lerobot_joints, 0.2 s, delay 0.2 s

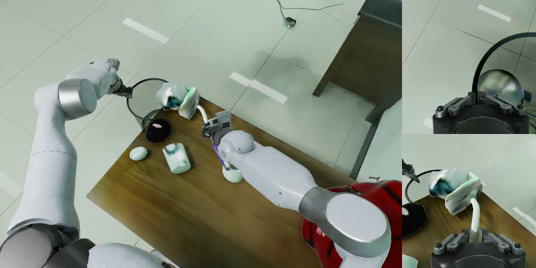R joints -153 -84 93 77 108 -16 12, 573 228 78, 42 58 -69, 80 -60 -2, 19. L joints 157 46 -41 -35 -158 30 14, 568 643 -73, 33 8 -94, 41 -91 7, 4. Camera 132 -36 980, 38 25 -89, 55 -83 0
{"right_j1.pos": -152.9, "right_j2.pos": -84.3, "right_j3.pos": 93.5, "right_j4.pos": 77.3, "right_j5.pos": 107.6, "right_j6.pos": -15.6, "right_j7.pos": 12.4, "right_grip.pos": 22, "left_j1.pos": 157.2, "left_j2.pos": 46.5, "left_j3.pos": -40.5, "left_j4.pos": -34.9, "left_j5.pos": -157.8, "left_j6.pos": 30.1, "left_j7.pos": 14.3, "left_grip.pos": 4}

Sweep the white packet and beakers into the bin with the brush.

{"right_j1.pos": -160.1, "right_j2.pos": -88.5, "right_j3.pos": 96.1, "right_j4.pos": 73.8, "right_j5.pos": 107.3, "right_j6.pos": -8.2, "right_j7.pos": 14.7, "right_grip.pos": 0, "left_j1.pos": 157.2, "left_j2.pos": 46.5, "left_j3.pos": -40.5, "left_j4.pos": -34.9, "left_j5.pos": -157.8, "left_j6.pos": 30.1, "left_j7.pos": 14.3, "left_grip.pos": 0}
